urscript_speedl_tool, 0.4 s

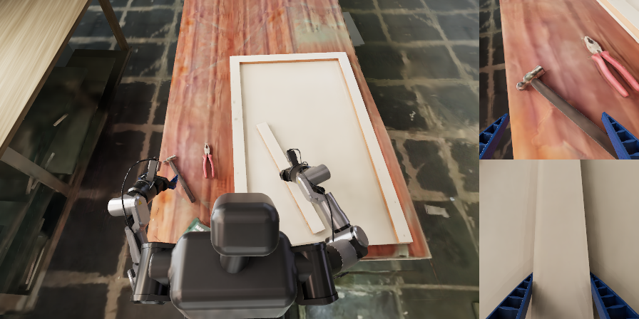R 220 1174 601, -21 82 54, 93 0 37, 58. L -345 1078 542, 22 59 78, 96 0 -27, 101. Camera 1200, -1 87 50, 100 1 0

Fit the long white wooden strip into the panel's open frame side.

speedl(in_tool([0.025, 0.000, -0.088, 0.08, -0.01, -0.10]), a=5) # right
rq_move(211) # right
speedl(in_tool([0.000, 0.000, 0.000, 0.00, 0.00, 0.00]), a=5) # left
rq_move(0) # left
